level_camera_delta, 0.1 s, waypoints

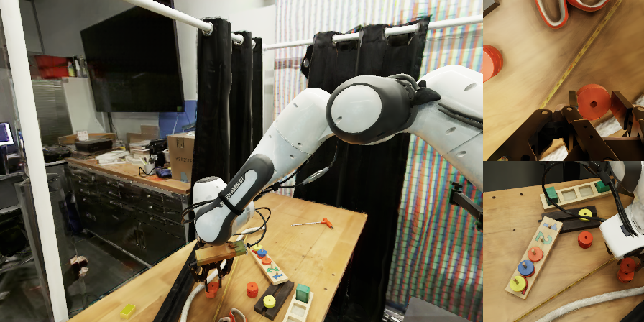R -104 551 612, 0 100 -5, -93 -1 -36, 35. Camera 597, -1 24 97, 100 3 0

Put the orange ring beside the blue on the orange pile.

R492510510505501499465
